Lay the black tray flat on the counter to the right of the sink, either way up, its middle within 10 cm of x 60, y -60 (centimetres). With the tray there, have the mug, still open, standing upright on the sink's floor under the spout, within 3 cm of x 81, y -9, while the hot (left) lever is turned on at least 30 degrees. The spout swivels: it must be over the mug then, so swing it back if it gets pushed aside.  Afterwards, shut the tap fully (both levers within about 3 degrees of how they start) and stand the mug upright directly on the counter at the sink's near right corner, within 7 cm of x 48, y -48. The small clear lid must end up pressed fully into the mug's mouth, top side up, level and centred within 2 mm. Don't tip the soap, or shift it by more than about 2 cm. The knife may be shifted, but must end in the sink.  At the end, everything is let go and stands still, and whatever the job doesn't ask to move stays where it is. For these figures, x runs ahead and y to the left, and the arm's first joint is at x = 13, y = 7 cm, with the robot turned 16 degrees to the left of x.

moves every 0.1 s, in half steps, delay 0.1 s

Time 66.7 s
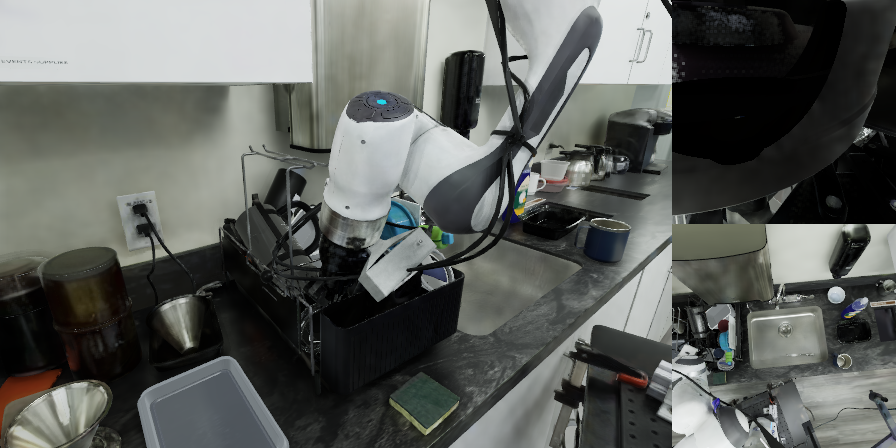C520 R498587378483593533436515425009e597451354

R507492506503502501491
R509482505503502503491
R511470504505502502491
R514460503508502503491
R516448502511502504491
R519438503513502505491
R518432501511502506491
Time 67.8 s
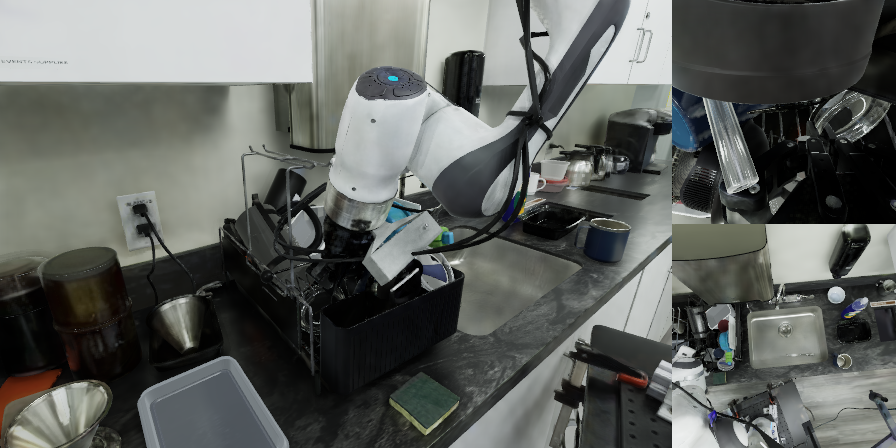C520 R499578380481590538434518427009e601447348

R512434503513498514491
R514434503511496515491
R514436503512494517491
R519432498506492515491
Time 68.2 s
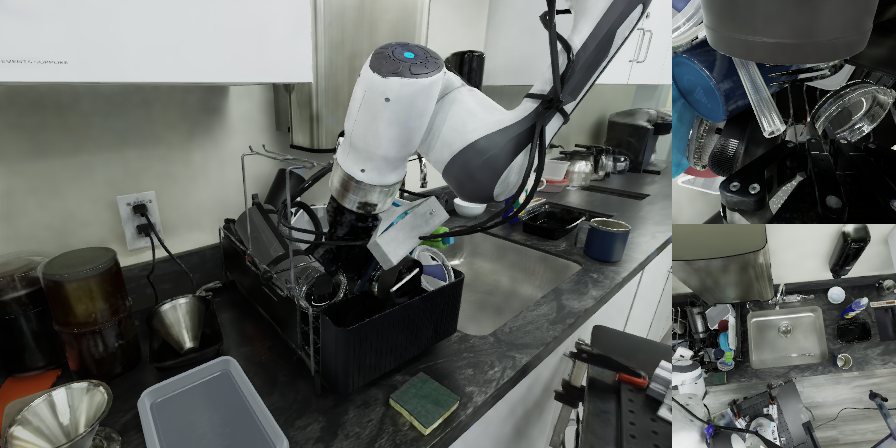C520 R499570381478587543433518428009e605444343

R524426496503488512491
R530418489497484508491
R534412483495480504491
R538406481495476504491
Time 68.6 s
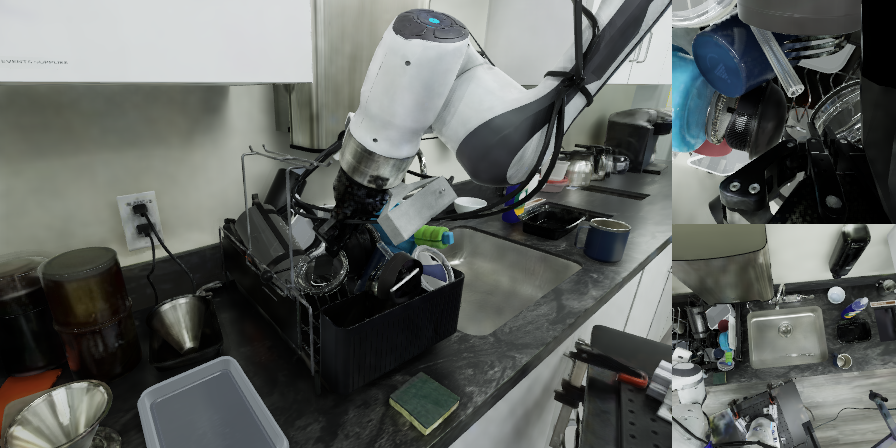C520 R500561381472587541435515426009e611440337

R540404481497476503491
R539418483499478503491
R533432481502482504491
R524456485503486503491
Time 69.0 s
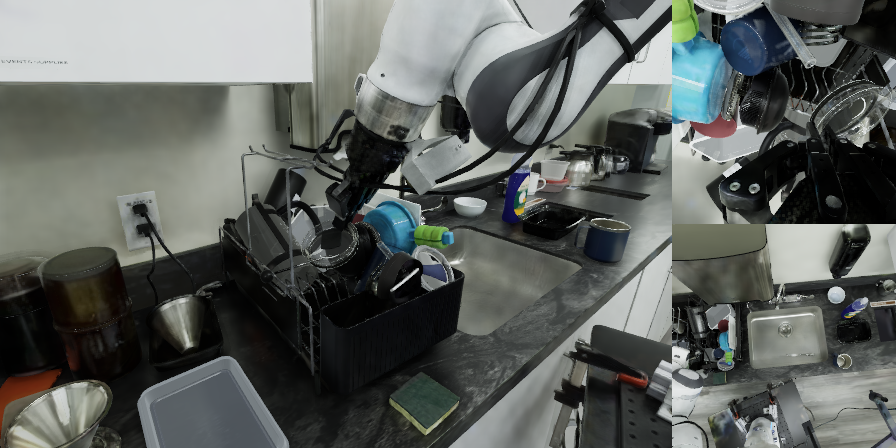C520 R503549380469589534441510420009e620438326

R519476489503490503491
R515490494503492501491
R511494495503494501491
R509494496
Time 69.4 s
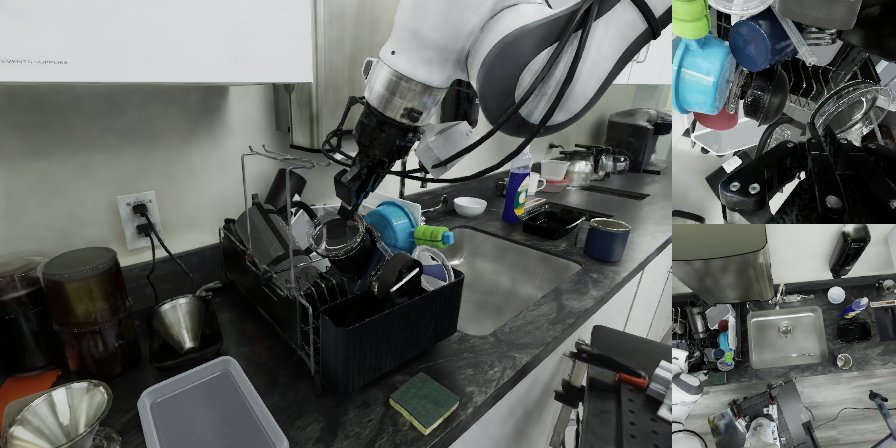C520 R505546378467588533444510418009e624437323

R507494497
R506492498
R503494497
R503494497
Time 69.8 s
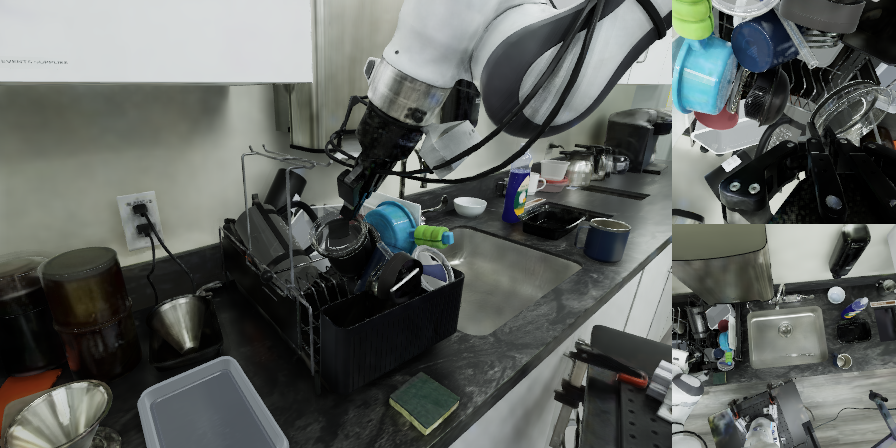C520 R506546378467588534445511417009e624437322

R502498499
hold
hold
hold
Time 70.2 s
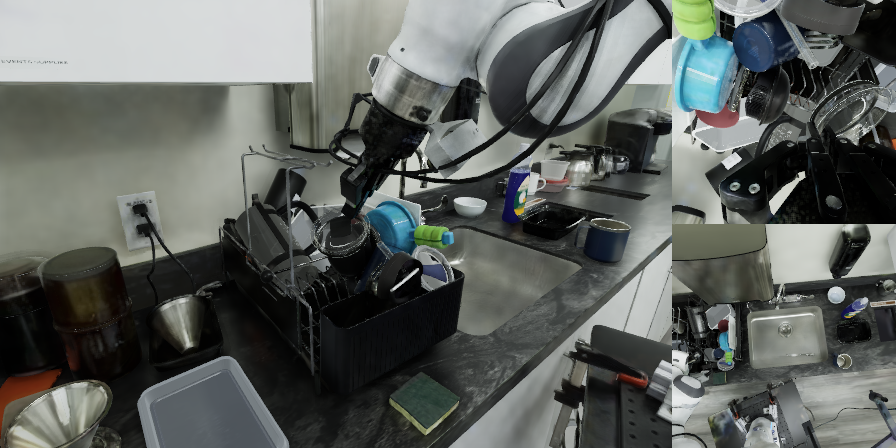C520 R506545378466588534445511417009e625437321

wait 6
R512488512495508498491
R527474523491516493491
R558448544482528488491
R585422559477538482491
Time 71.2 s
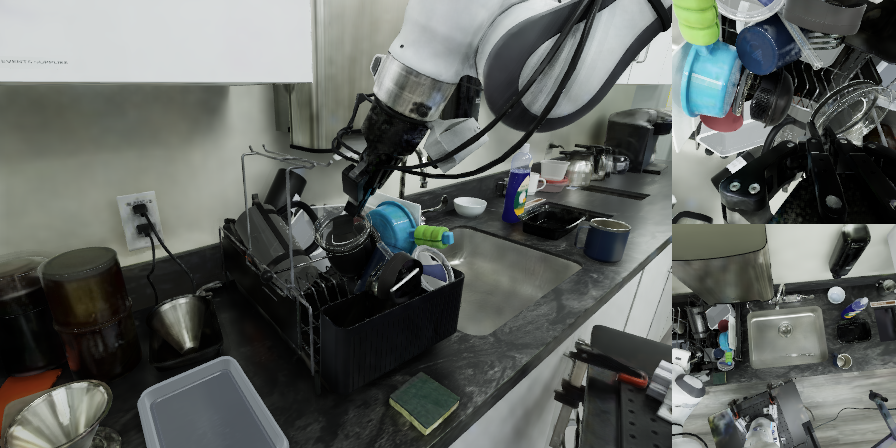C520 R508544380468589532441508419009e627437321

R603412571473548483491
R611412574473554483491
R620438581473564488491
R625460588474572490491
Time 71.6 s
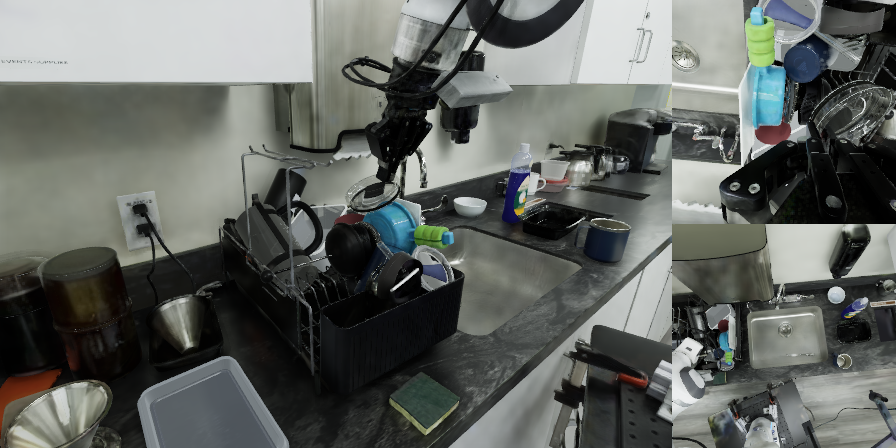C520 R523533392482595525424503435009e633437318

R631490602475582493491
R636510609477590497491
R639522614478596499491
R639528614478600499491
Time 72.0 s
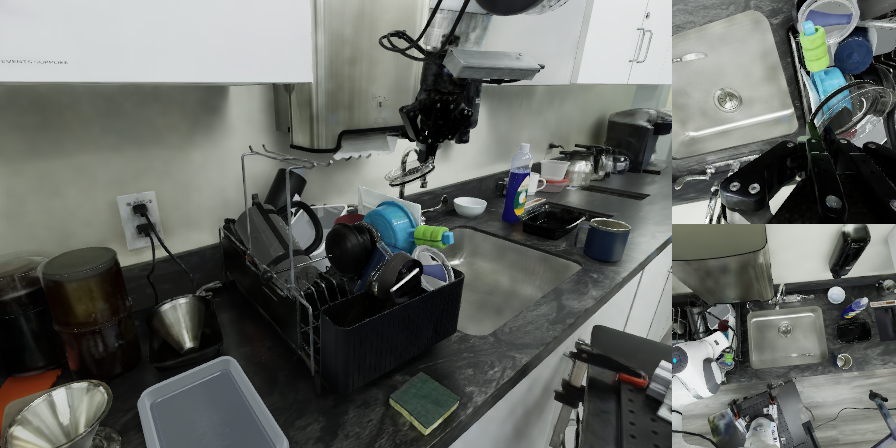C520 R543531408492598519405498469009e635437318

R635532616478600499491
R632534619478600499491
R631534617480600500491
R633536615482600499491
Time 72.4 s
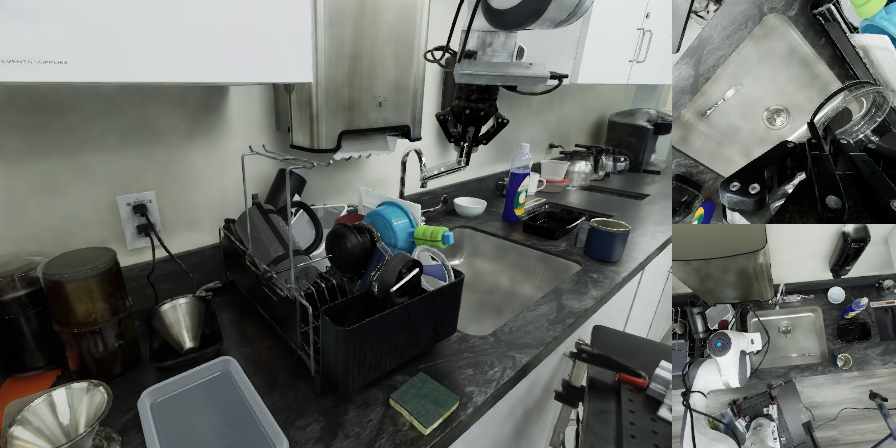C520 R565536426497599512402495517009e633437323

R637538604487596495491
R639538595492594492491
R645540583499590487491
R654540575505586482491
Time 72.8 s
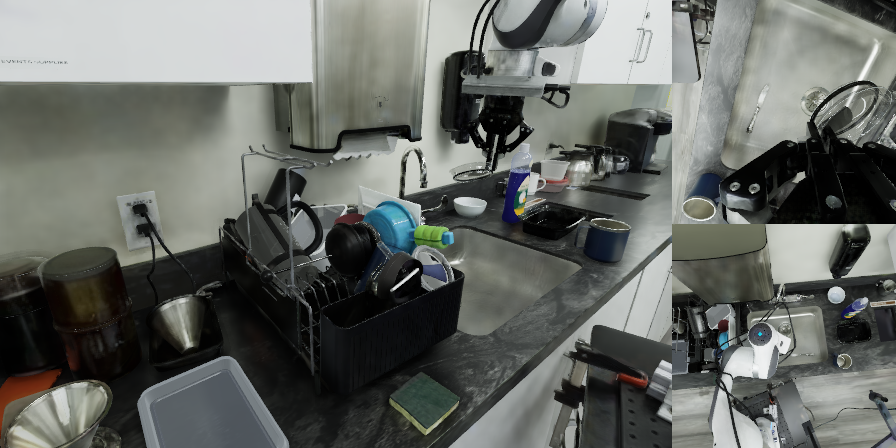C520 R586542441500600507421496561009e631437331

R661542565514584477491
R665544559521580473491
R667548550525578472491
R669552542527578471491
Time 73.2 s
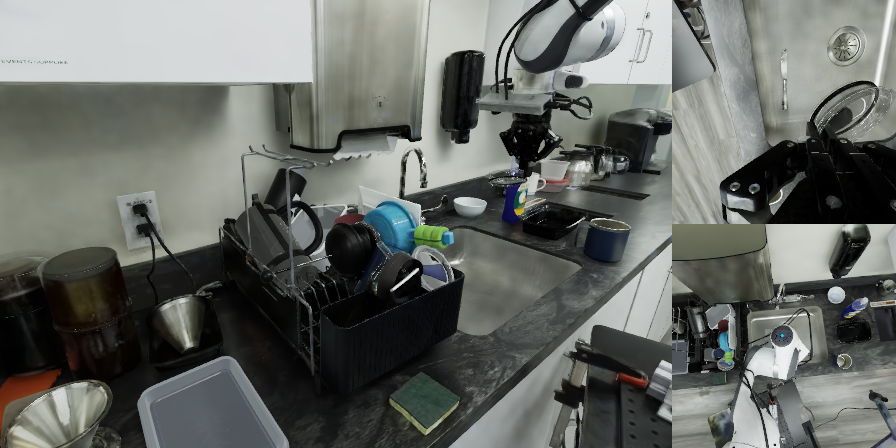C520 R611548450513599510451498587009e631437337

R670552540529576470491
R670552540529576472491
R670552540529574472491
R669552542529574472491
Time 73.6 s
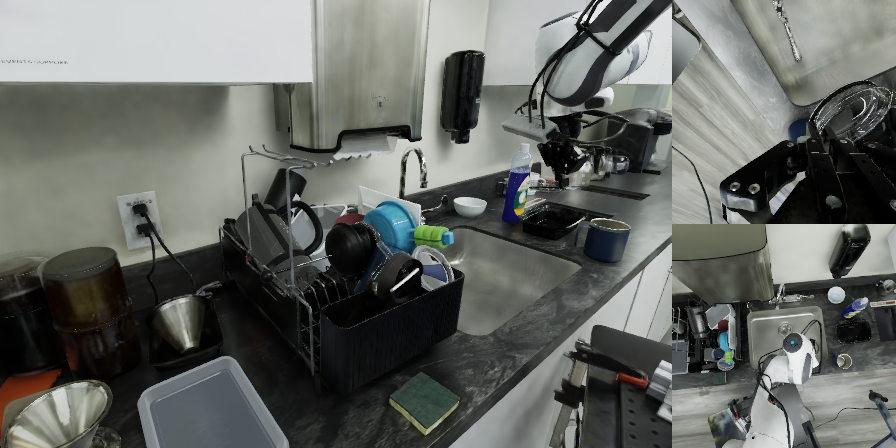C520 R636555455531594514487490599009e632438342

R657554545525568476491
R646554550522562480491
R630556553515552485491
R621558552512544486491
